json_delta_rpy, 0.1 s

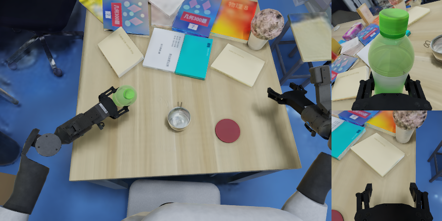R 471 -334 143, 81 20 -55, 26 -97 2, 72. L 423 186 148, 69 -68 -25, -70 -55 -46, 51. Camera 105 41 831, 37 1 -93, 3 -100 0

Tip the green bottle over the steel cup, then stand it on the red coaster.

{"left": {"position": {"x": 7.7, "y": -19.9, "z": 2.7}, "rotation": {"roll": 3.7, "pitch": -4.1, "yaw": -2.9}, "grip": 0.15}}
